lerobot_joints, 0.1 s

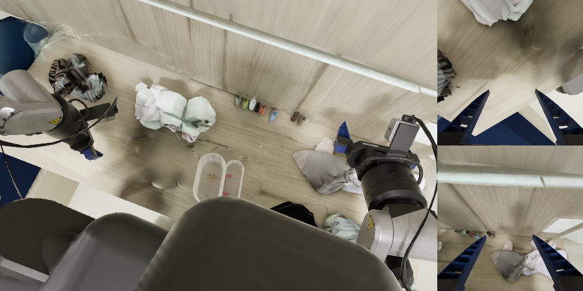R joints -5 -18 -3 -140 163 -82 97, 432 -222 256, 80 11 -59, 14 -99 -1, 102. L joints -51 101 -95 -110 -96 -34 -75, 209 449 76, 1 -2 -100, -63 -78 1, 101. Camera 120 20 906, 24 9 -97, 36 -93 0
{"right_j1.pos": -4.5, "right_j2.pos": -17.8, "right_j3.pos": -2.8, "right_j4.pos": -140.5, "right_j5.pos": 162.9, "right_j6.pos": -81.5, "right_j7.pos": 96.7, "right_grip.pos": 100, "left_j1.pos": -50.7, "left_j2.pos": 101.0, "left_j3.pos": -94.5, "left_j4.pos": -109.6, "left_j5.pos": -96.4, "left_j6.pos": -34.4, "left_j7.pos": -74.8, "left_grip.pos": 99}

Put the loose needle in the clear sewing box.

{"right_j1.pos": -4.5, "right_j2.pos": -17.8, "right_j3.pos": -2.8, "right_j4.pos": -140.5, "right_j5.pos": 162.9, "right_j6.pos": -81.5, "right_j7.pos": 96.7, "right_grip.pos": 100, "left_j1.pos": -45.1, "left_j2.pos": 100.1, "left_j3.pos": -98.8, "left_j4.pos": -105.4, "left_j5.pos": -98.4, "left_j6.pos": -26.5, "left_j7.pos": -77.3, "left_grip.pos": 100}
